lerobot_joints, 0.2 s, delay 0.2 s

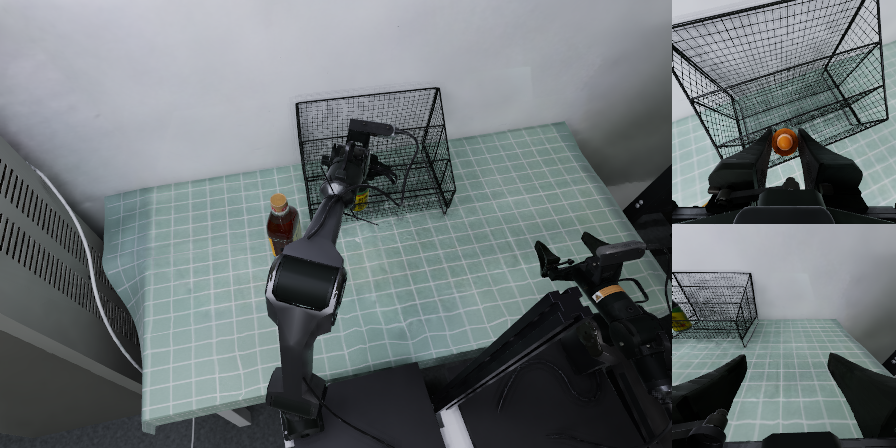R joints -4 -3 4 -4 17 4, 182 -298 164, 96 -1 -27, -1 -100 1, 100. L joints -28 101 -83 0 37 -3, 435 88 210, 57 -24 -79, -40 -92 -1, 30. Camera -142 257 940, 51 -11 -85, -20 -98 0
{"right_j1.pos": -3.6, "right_j2.pos": -3.0, "right_j3.pos": 3.9, "right_j4.pos": -4.2, "right_j5.pos": 16.8, "right_j6.pos": 3.5, "right_grip.pos": 100, "left_j1.pos": -27.7, "left_j2.pos": 101.4, "left_j3.pos": -83.3, "left_j4.pos": -0.3, "left_j5.pos": 36.7, "left_j6.pos": -3.0, "left_grip.pos": 30}

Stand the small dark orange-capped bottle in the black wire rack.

{"right_j1.pos": -3.6, "right_j2.pos": -3.0, "right_j3.pos": 3.9, "right_j4.pos": -4.2, "right_j5.pos": 16.8, "right_j6.pos": 3.5, "right_grip.pos": 100, "left_j1.pos": -27.7, "left_j2.pos": 102.5, "left_j3.pos": -80.2, "left_j4.pos": -0.7, "left_j5.pos": 33.5, "left_j6.pos": -2.7, "left_grip.pos": 0}
